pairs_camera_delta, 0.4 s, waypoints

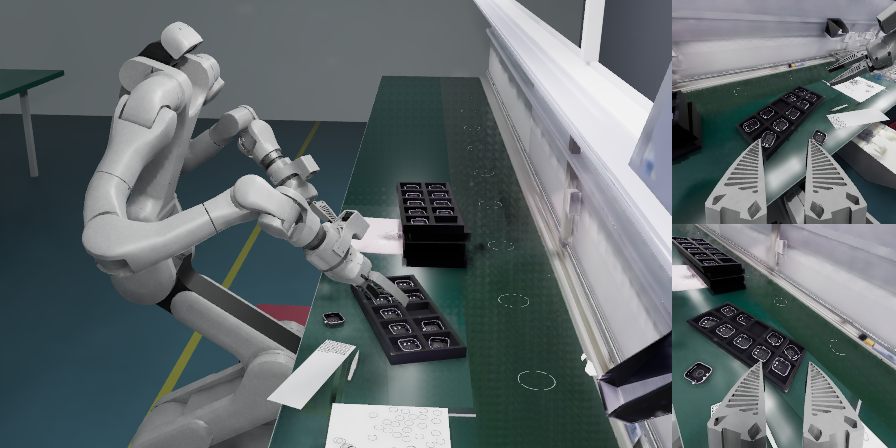R 111 155 1687, 63 53 57, 64 6 -77, 77. L -11 34 2000, 59 77 -23, -60 24 -76, 79. Camera 870, 0 -94 -34

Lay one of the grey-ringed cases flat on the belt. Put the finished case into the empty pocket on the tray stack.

R: position x=+57 y=+22 z=+8 rotation rx=-7.3 ry=-16.5 rz=+0.6 grip=-13 | L: position x=-10 y=+47 z=-43 rotation rx=+7.3 ry=+12.4 rz=+8.5 grip=-13
